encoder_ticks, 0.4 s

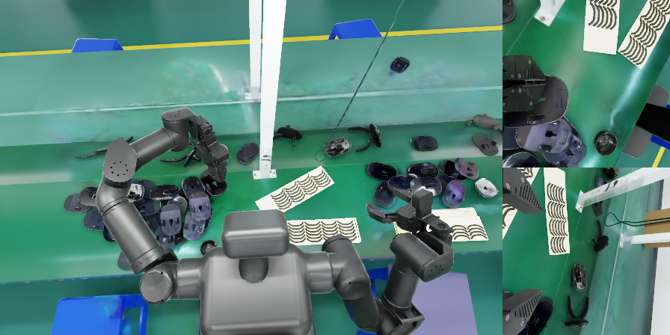R joints 26 -20 -76 -154 0 74 96, 262 -448 256, 74 32 -59, 38 -92 -2, 108. L joints 68 147 56 -83 33 -20 -76, 415 110 159, -28 -18 -94, -53 85 0, 6. Camera -106 6 1226, 46 -2 -89, -6 -100 -1
2347,1815,1183,301,2046,2894,3142,108,2818,3716,2686,1100,2423,1823,1178,6

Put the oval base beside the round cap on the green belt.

2347,1815,1183,301,2046,2894,3142,108,2716,3505,2653,907,2491,2189,1269,0
